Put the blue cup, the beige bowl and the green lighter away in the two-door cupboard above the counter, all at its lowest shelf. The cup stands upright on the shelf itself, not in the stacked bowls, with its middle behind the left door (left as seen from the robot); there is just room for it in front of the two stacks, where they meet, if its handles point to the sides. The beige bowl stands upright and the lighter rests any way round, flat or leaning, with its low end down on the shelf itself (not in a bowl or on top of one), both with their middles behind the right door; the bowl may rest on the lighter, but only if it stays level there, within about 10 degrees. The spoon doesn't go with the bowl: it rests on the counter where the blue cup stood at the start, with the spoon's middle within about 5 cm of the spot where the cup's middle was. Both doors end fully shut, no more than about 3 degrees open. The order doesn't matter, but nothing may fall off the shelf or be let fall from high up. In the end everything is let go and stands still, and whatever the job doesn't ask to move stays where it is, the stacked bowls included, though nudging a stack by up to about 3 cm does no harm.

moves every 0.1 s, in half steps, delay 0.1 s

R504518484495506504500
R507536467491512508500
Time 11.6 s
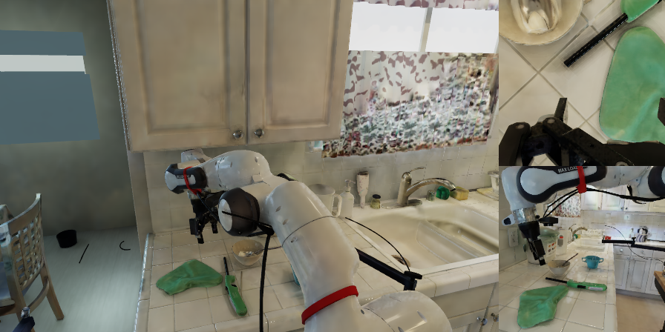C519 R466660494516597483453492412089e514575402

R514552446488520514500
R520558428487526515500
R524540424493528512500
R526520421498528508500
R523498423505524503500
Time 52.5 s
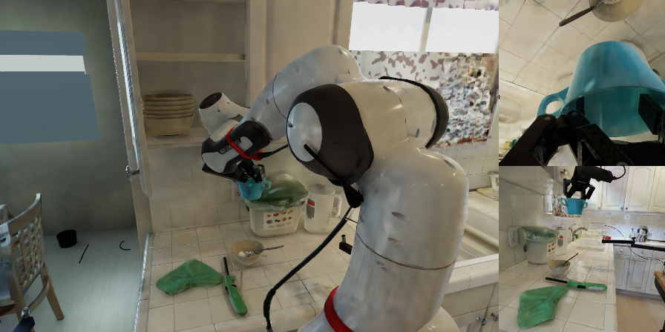C519 R501586482527582550413498550058e542519346

R410348500504452497522
R409348499504452497522
R409350502506452497522
R409352502507452495522
R416366503508454493522
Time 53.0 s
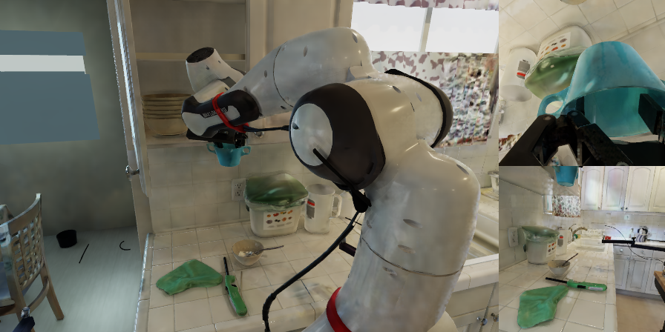C519 R485560483511580560403496522058e542518343

R423378503508458493522
R441414506506468494522
R458444509505476496522
R476476510500488496522
R488494509499494497522
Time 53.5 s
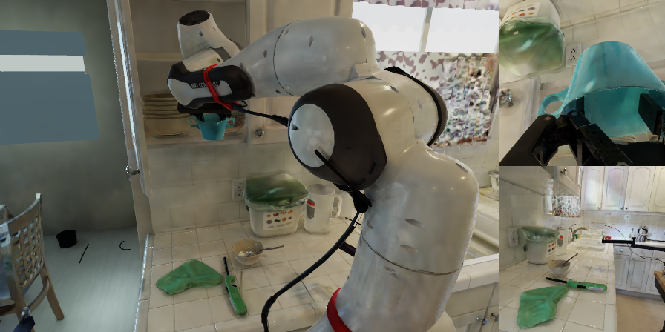C519 R474543483500576565400498502058e541518344

R492500507499498497522
R495502504498500499522
R496498503498500499522
R497498501498500499522
R500498500498500499522
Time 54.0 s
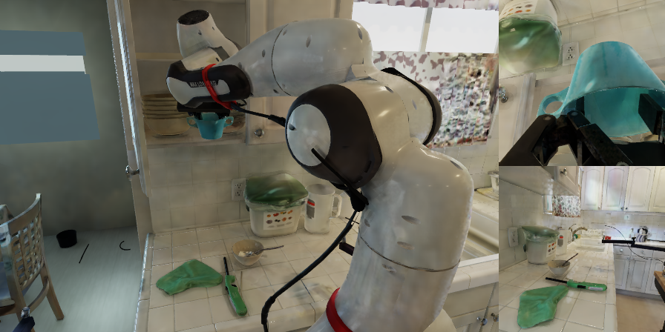C519 R473543484499576565400498501058e541519345

R500500500498500499522
R502500501500500500522
R502500501500500500522
R503500499500500500522
R503500499500500500522
R484508532500500500522
R465518565499498497522
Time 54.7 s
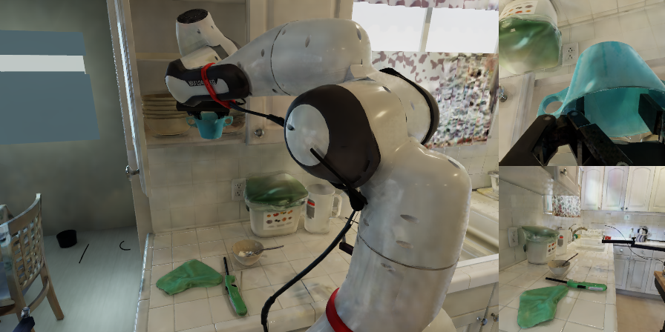C519 R472543485499577564400499500058e539520350

R449526595499496497522
R440530615499496497522
R448522609502498497522
R458510596505500496522
R470498570505500496522
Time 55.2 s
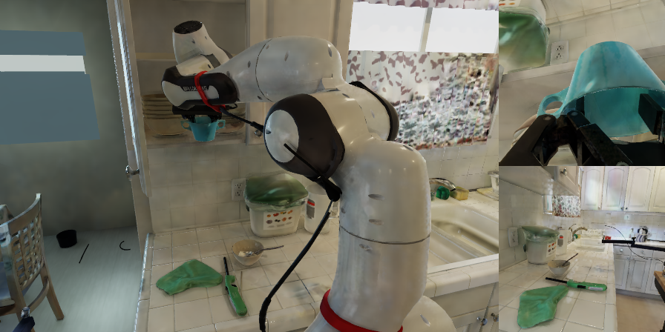C519 R465549500497578562400498498058e534524361

R477490549505500496522
R482488536505500496522
R485490531505502496522
R486498529505502496522
R485506531506502494522
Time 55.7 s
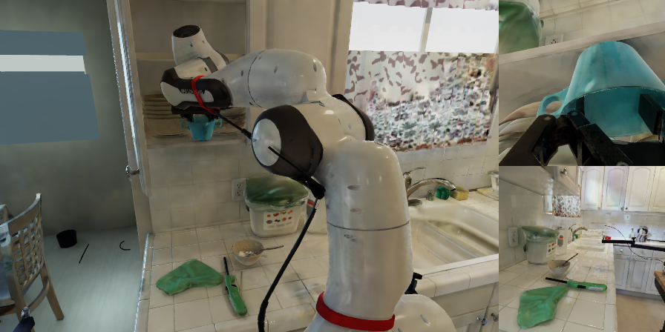C519 R462549507497578562400497498058e530529370

R488508525506500494522
R489508519506500494522
R493502512505500496522
R493498508505500496522
R495498504505502496522
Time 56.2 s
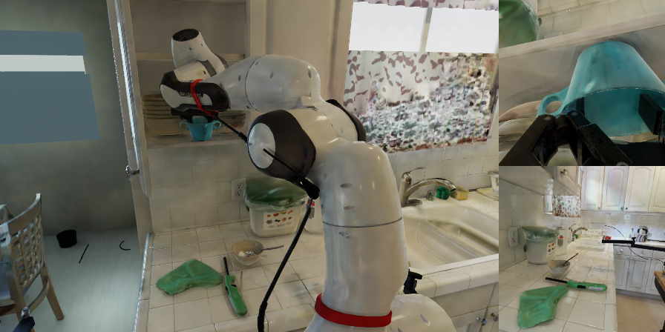C519 R461550509497578562400498498058e529531373

R495498504505502496522
R495498502505502496470
R495498502506502494470
R496498503505502496470
hold
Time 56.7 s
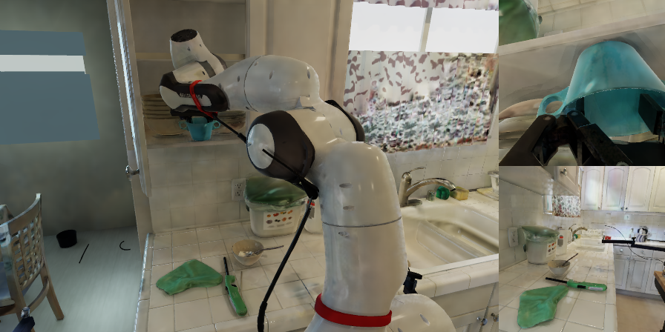C519 R460550510498577564400500497053e529531373

hold
R503500502502502501480
R502500501500502500489
hold
hold
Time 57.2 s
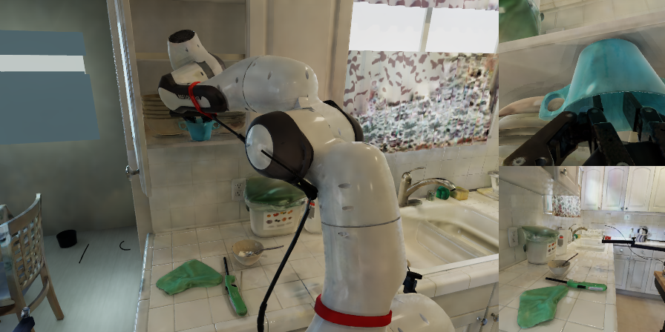C519 R461550510499577564400500498028e528531373

R500500500
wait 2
R504472477
R504444452501500503500
R509418427500498504500
R514404405500496509500
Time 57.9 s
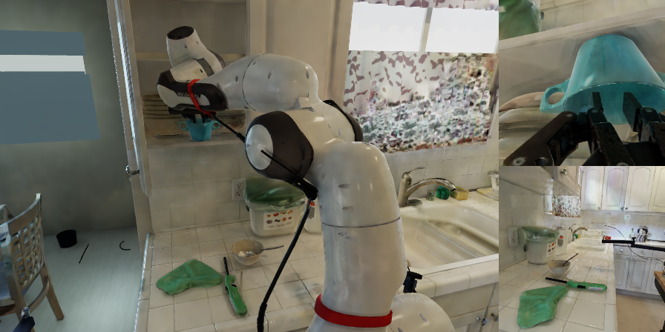C519 R460545508499576565400500499028e529530371

R520408392497496514500
R524420387494494515500
R532430378492492518494
R538434375492492518494
R550440347491492520492
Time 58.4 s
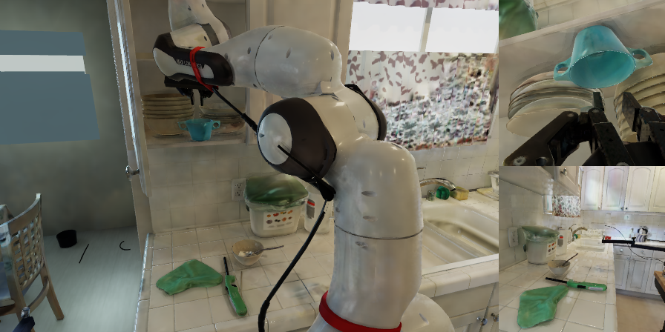C519 R463523489489575565401487498022e536523355

R557444321491492520500
R560472300490496513492
R562498287492500507500
R559530285492504498493
R553554287491510495500
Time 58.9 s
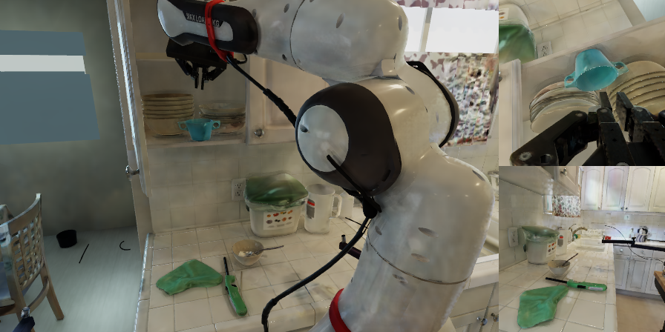C519 R471513461483577562402480499014e545518334

R542566294492512493493
R535568304495514493500
R525562326498514495493
R518556345501514494500
R510548368505514496494
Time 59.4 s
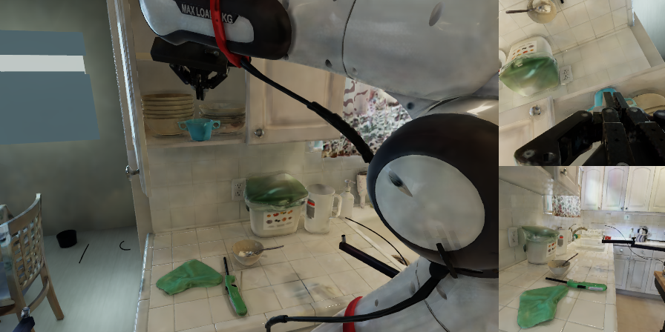C519 R475519427491579561402484507002e554521310

R506542387506514497500
R501538400507514495500
R498536405509514496500
R495534408512516495500
R492532408514516496500
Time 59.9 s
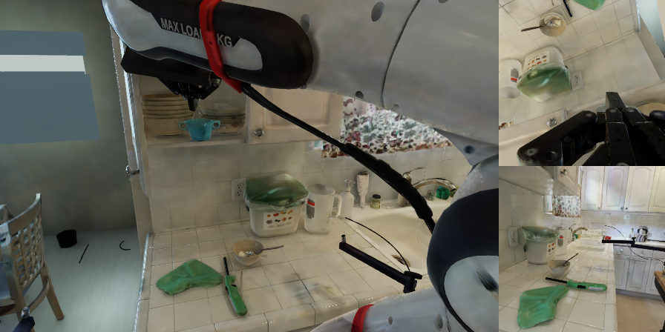C519 R473522406497576564402484515001e557527296

R486532410515518494500
R483534412515520494500
R469538421514522492500
R457540430514524492500
R440546448510526490500
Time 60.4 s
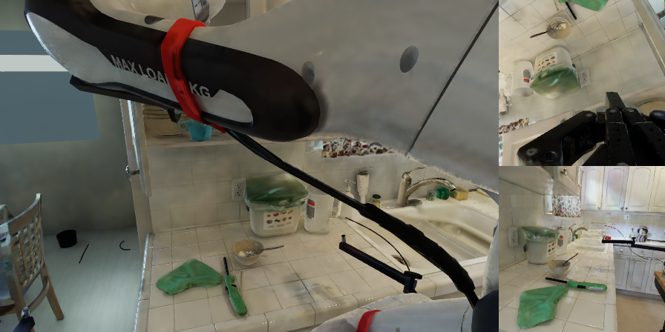C519 R467526389504572569404484522001e555531289

R426546465507528488500
R419544489502526488500
R414542509497524489500
R417538525494520490500
R422534532492518491500
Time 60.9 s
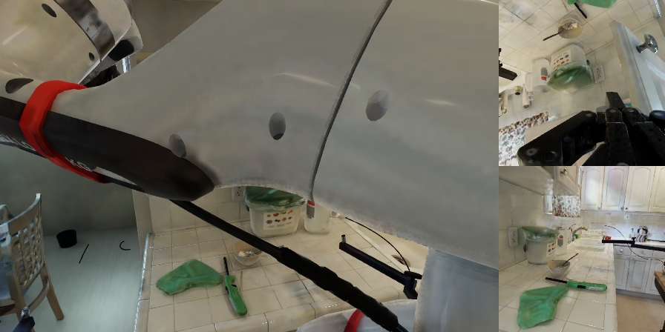C519 R453533384520569570408488537001e541531291

R430530531491516492500
R433528529491514492500
R438528525491512492500
R442528522492510493500
R444530521492510493500
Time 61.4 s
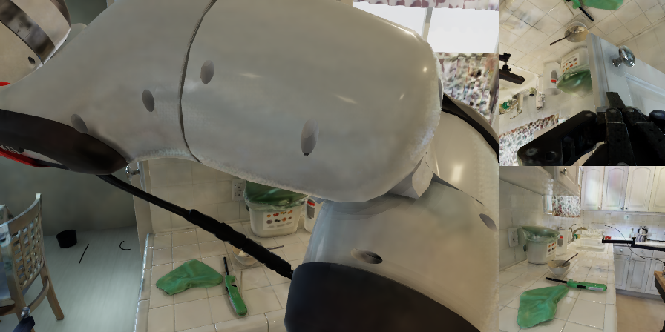C519 R443537388527570566411493545001e528528300

R446530522493510492500
R453534526493510492500
R460536530494508490500
R475534532494504490500
R487532532493502492500
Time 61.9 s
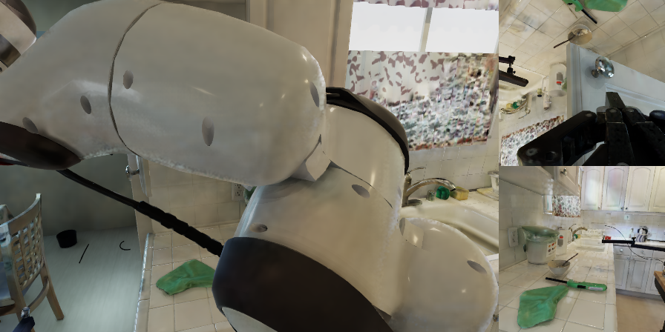C519 R436541392534570563414497550001e518529307

R497524521494498494500
R502520513494496494500
R501518507494496494500
R499518506494496494500
R500520504494496494500
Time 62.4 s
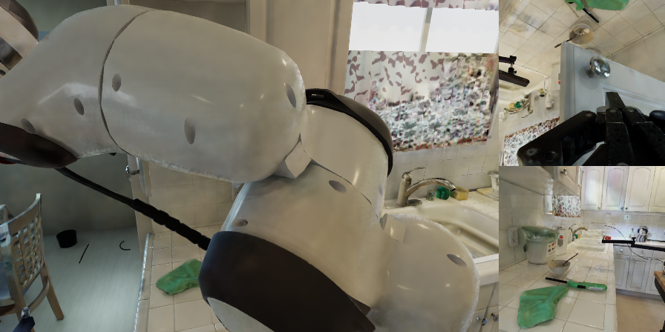C519 R436541395535570562414497551001e516529308

R500520504496496495500
R498520503497496494500
R498520503497496494500
R498520503497496494500
R498518503496496495500
R498514503
R497508505
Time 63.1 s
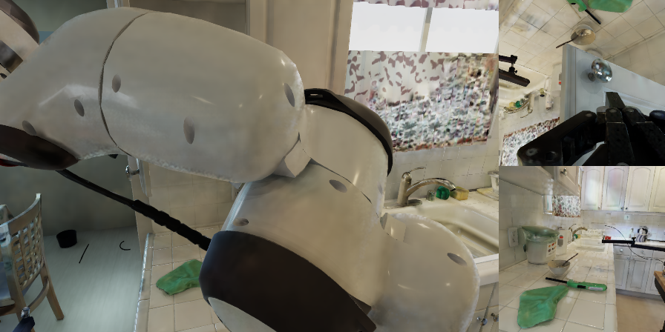C519 R437543395536570561414500550001e516529308

R495502504
R494500503
R495498502
R496498503
hold
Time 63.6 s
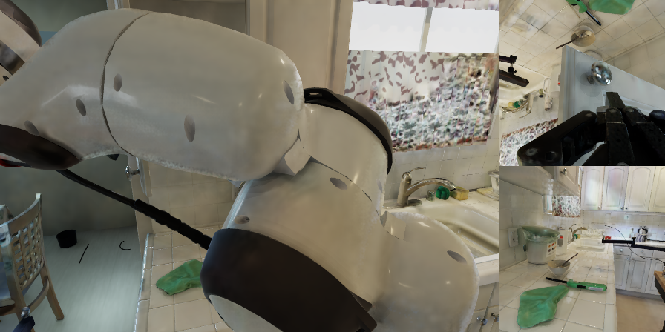C519 R436544395535571561413500549001e517529309

hold
R508500502
R518502505500498500500
R527502508500496500500
R535502511501494498500
R540504511499492497500
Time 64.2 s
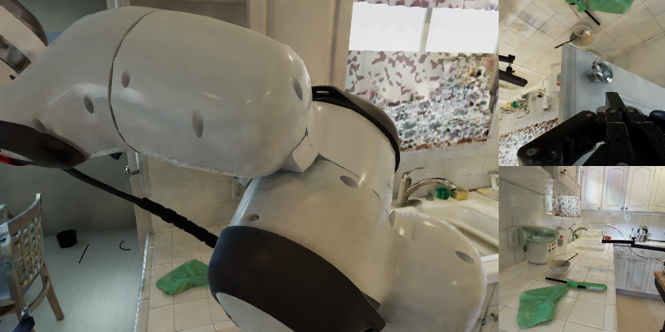C519 R439544396534571562412500548001e520528308

R542504512501492498500
R543504513501492498500
R545502514501494498500
R548502516501492498500
R554500519503492499500
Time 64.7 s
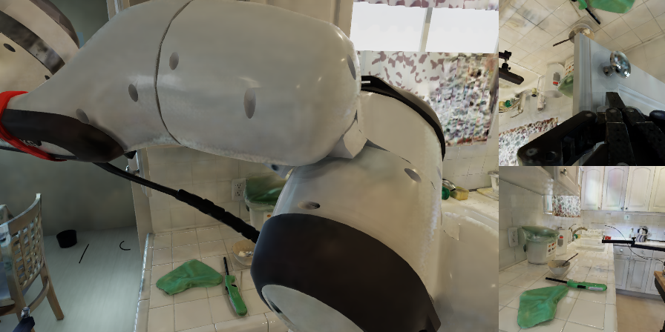C519 R444544398531572563410501543001e527526305

R570498526504490497500
R587496533505490498500
R614496550505484498500
R638496564505480498500
R661498588504476500500
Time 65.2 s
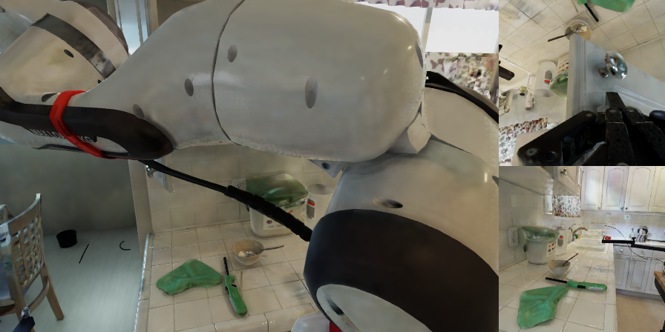C519 R458545409523572565405502532001e539525301

R677500606504472500500
R669500625504470500500
R658500635504468500500
R636500645504468500500
R619500652503468502500
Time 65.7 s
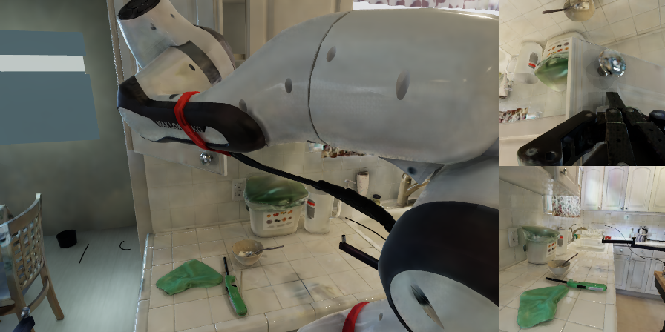C519 R485545436509572569401501512001e551524300

R595498661503468502500
R578496672502466501500
R554496682502466501500
R538494689500468500500
R514486682499470502500
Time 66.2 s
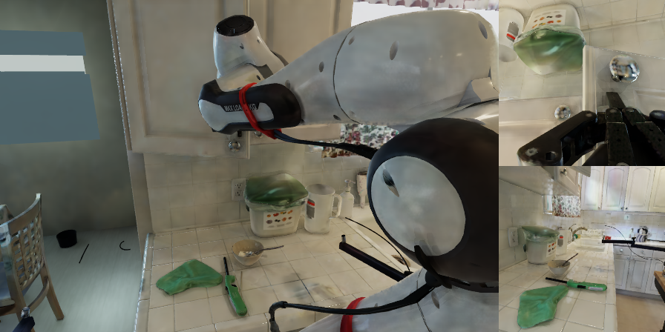C519 R498547464496571571400503492000e553520313

R504482681500472504500
R493480655499476506500
R486476627499480506500
R482470593502486505500
R481464570502488505500
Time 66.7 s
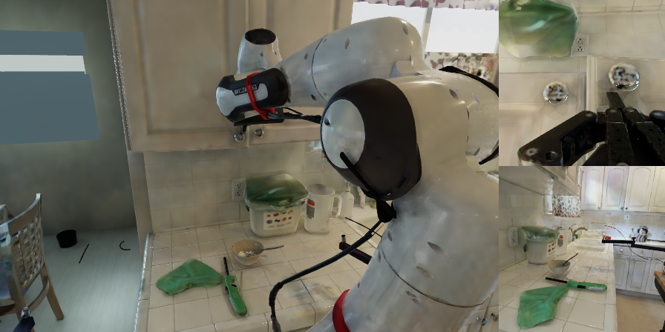C519 R498548492486572568403503477000e549517336

R486464554502490505500
R492466543501492507500
R499470530501496507500
R504472518501498507500
R505474507
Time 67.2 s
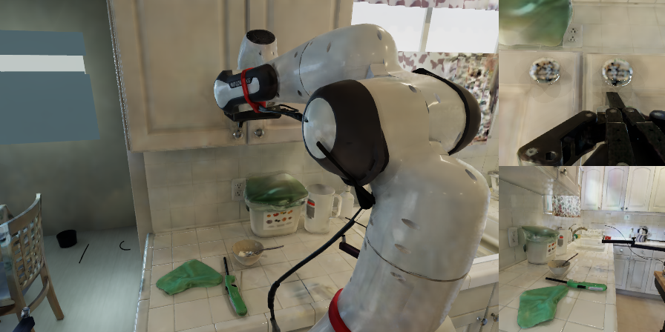C519 R496547498483571568404503473000e547518343

R505474503
R506474501
R507474499
R507478499
R506488497
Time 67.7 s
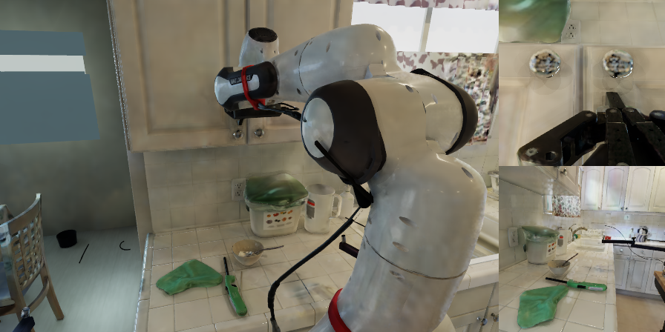C519 R496545499481571568404500473000e547518344

R504492497
R502494497
R502496497
R502498497
R502500497
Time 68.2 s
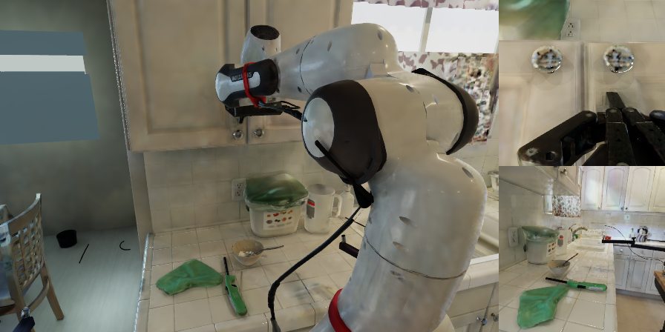C519 R496544499481570568404500473000e547518344

R502500497
R502502497
R500502496
R500502496
R500502496
R500502496
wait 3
R519500467500500496514
R535498437502500492506
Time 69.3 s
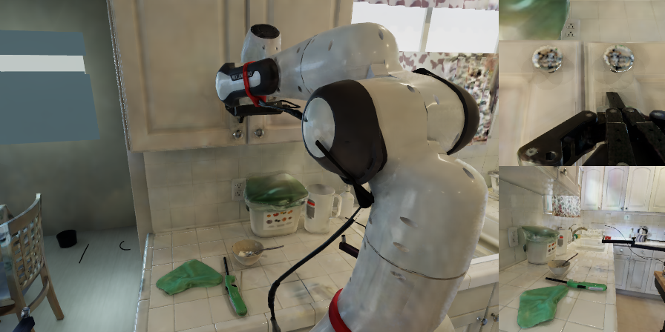C519 R496543498481571568404500473003e548518342

R567502425507500476540
R595508425512500463540
R606528466514502455540
R603544508513502452539
R564562545510500466530
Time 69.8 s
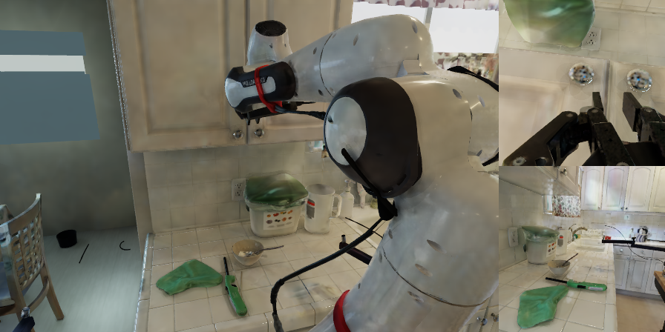C519 R511545489494570571406519473037e551517334

R523572573507500483521
R500566578506498494513
R492554576506498497500
R494530559506500497500
R499506543508500498500
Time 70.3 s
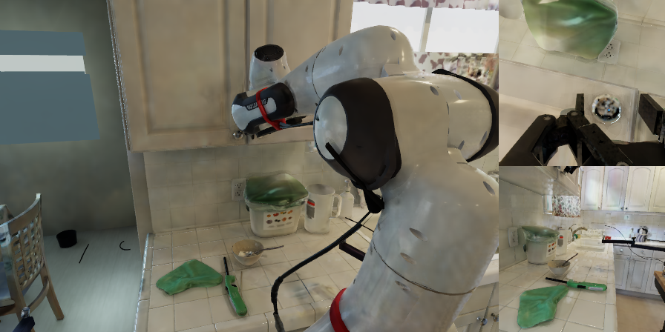C519 R513557498497571571407524472058e550517338

R501490531508500498484
R502484524508500498484
R503486523506502497486
R503490523506502497500
R503494520
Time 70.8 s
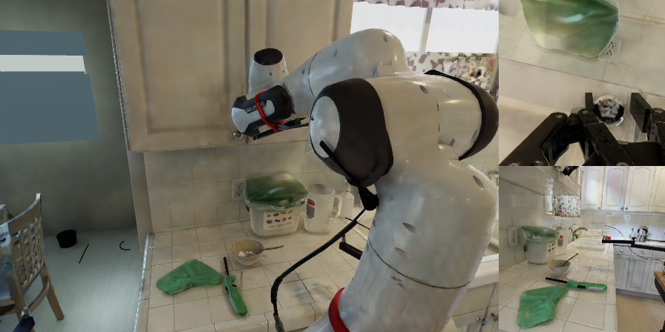C519 R514556500498569572407526473042e549518341

R500498516
R497502510
R497500505
hold
hold
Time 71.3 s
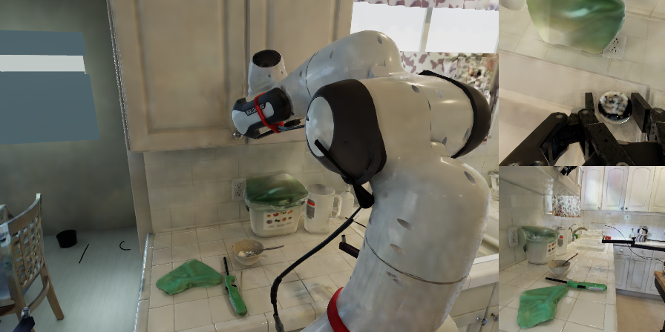C519 R513556502499568573407527474042e548518342

R500498496
R500500496499500502490
R500500496500500500490
R500500496500500500493
R505500496
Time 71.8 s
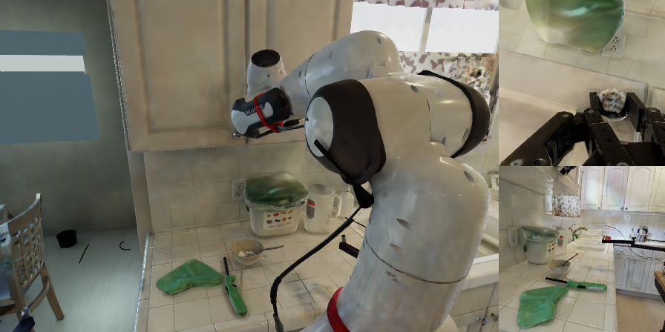C519 R513556502499568573407526474034e548518342

R505500496
R505500496
R505500496
R505500496
R505500496
R505500496
R505500496500500500467
R505500496500500500467
R505500496500500500467
R505500496
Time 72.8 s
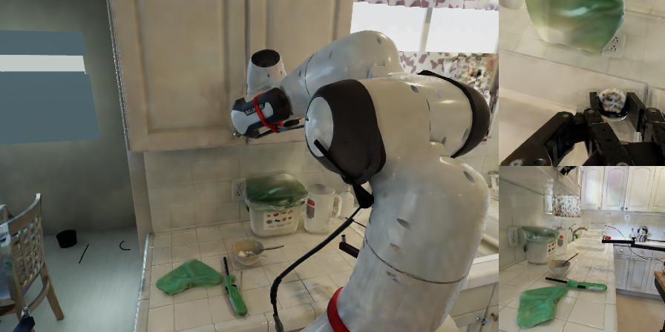C519 R513556502499568573407526474034e548518342

R505500496
R505500496
R504500497
R504500497
R503500499
R509500480500494500490
R515500460500488500490
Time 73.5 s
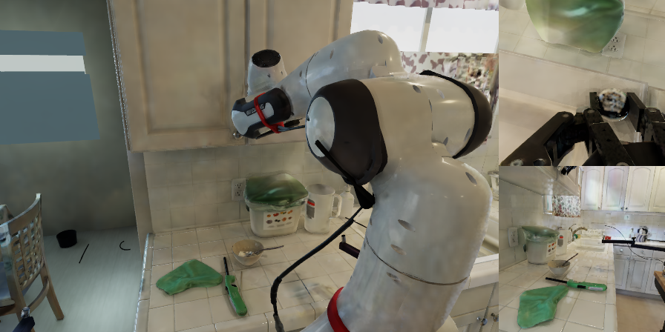C519 R513556501498568573407526474034e550518340

R531500425498476499490
R544500396497468501490
R565500364499456502490
R583500345499448502490
R602500335501442503490
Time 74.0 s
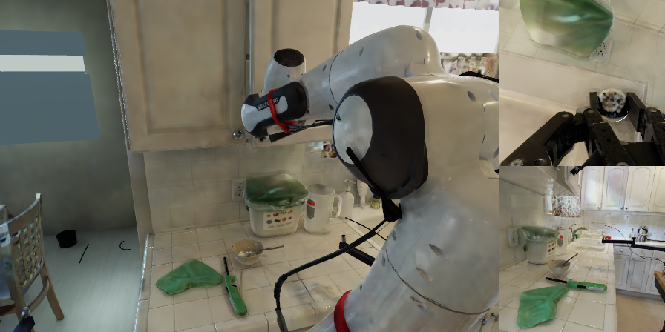C519 R520556486485568571414526456034e559520326

R617500332503438504490
R636498345503438504490
R643494360503438504490
R654492382505438503490
R656492402505440503490
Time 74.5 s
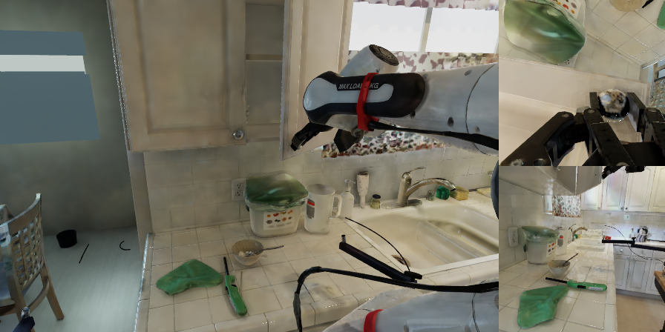C519 R546556458460569561435526429034e584531303

R659490422503440502490
R661490439503438499490
R658492456500438496490
R656492468498440495490
R636494482497446494490
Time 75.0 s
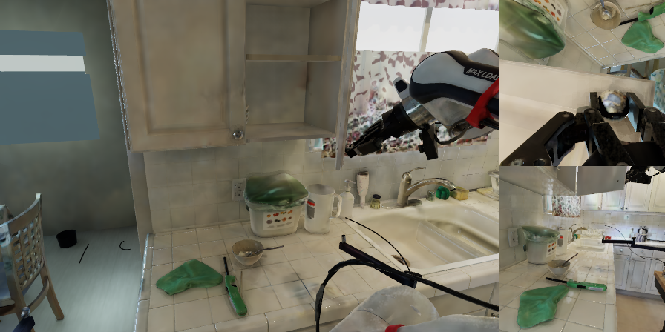C519 R579556445440565547460527412033e601545299

R620494491496450491490
R583496499495462488490
R552496502495470488490
R523498504496480486490
R507498504496486486490
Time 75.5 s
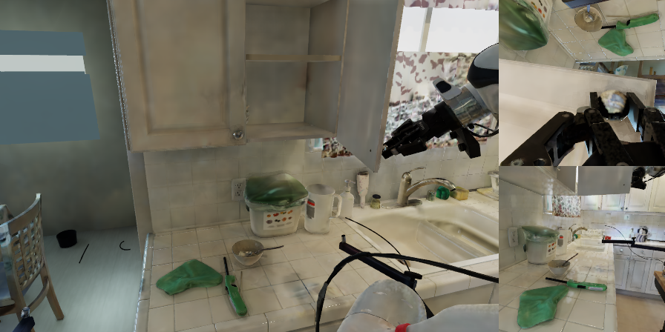C519 R595556444431564535478527406033e610548309

R498498503496490486490
R496498503496490486490
R495498504496490486526
R495498504496490486526
R495498504496490486526
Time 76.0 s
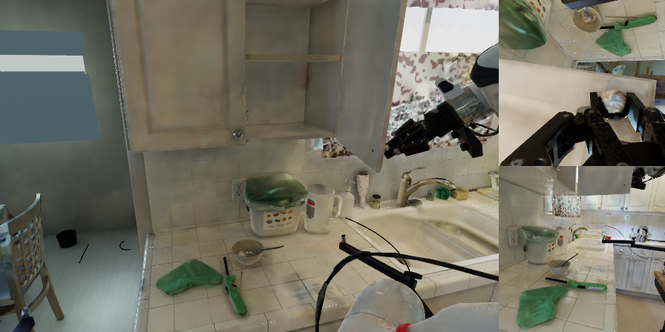C519 R595557443431565532480526406040e610548311

R498492508497494489518
R501484514499500493509
R504484514
R504486509
R501492503
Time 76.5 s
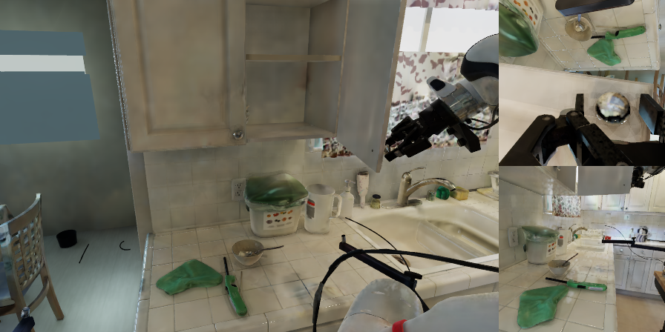C519 R595556444435570529484525405059e608544314

R498494499
R497496498503500506500
R495498497503500506500
R495498497
R495498497
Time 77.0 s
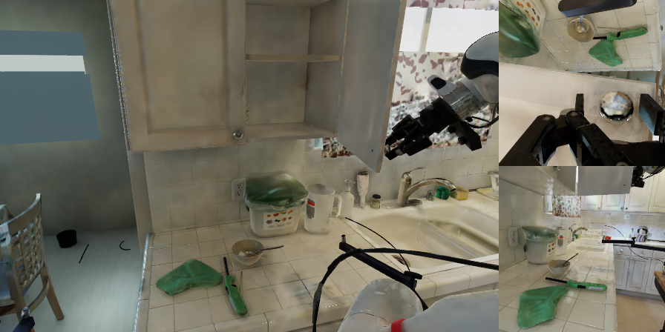C519 R596556444434569530483525405059e608544314

R495498497
R497500498
R496502500
R496502500
R495502502
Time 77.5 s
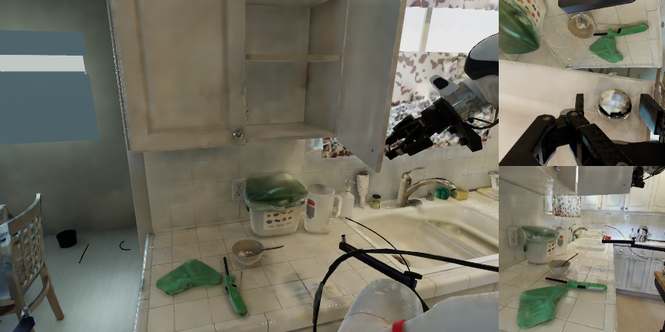C519 R595556444433568530483526405059e608545314

hold
hold
hold
hold
hold
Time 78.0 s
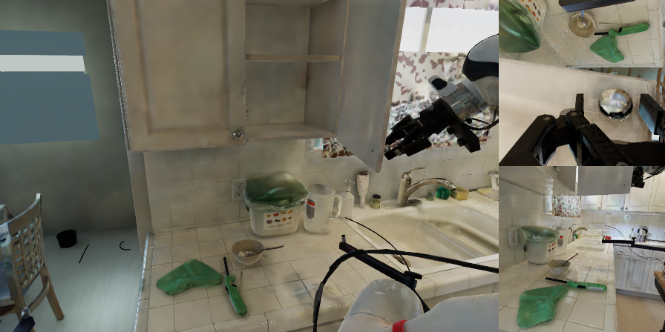C519 R595556444433568531483526405059e608545313

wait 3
R513488493
R524476486
R531460469497504496500
R534450455494506494500
R519456437491510492500
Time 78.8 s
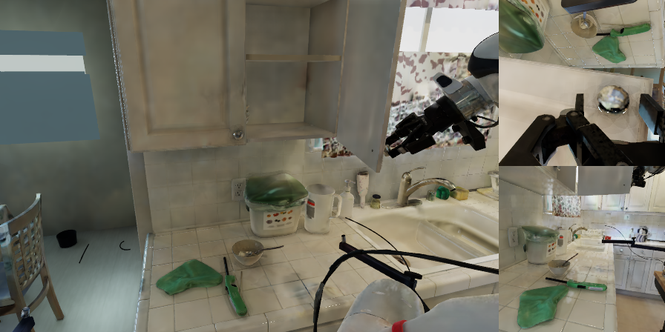C519 R598551441435568533481528406059e606544310

R504466431487514490500
R481484423485520487500
R463500419481524485500
R443516413480528482500
R434528410481532480500
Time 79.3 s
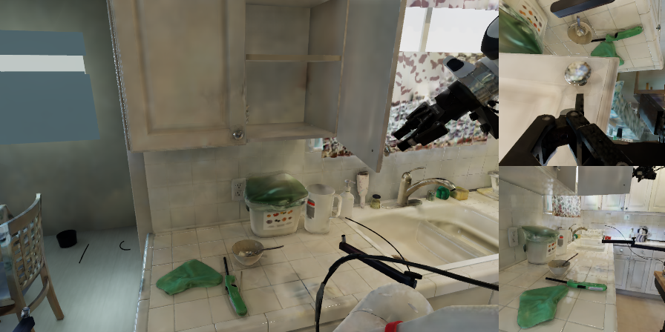C519 R594547429443574535473523406059e598543300

R420540414483536477495
R408550419486538476495
R393564437487534474494
R383574455485530473500
R383582480484524475500
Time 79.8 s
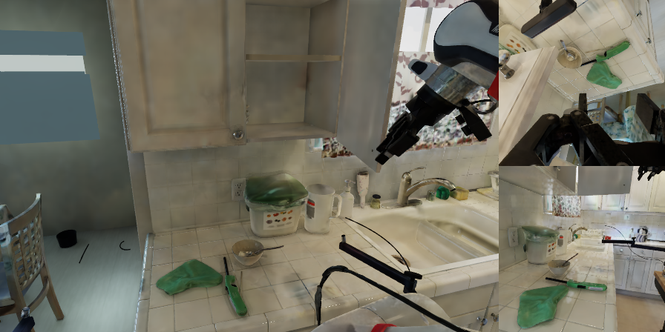C519 R575554415461585535459518411052e582542284

R387582501484518475500
R400576519485512478500
R413568529487508479500
R424560537486506480494
R425556543486504480494
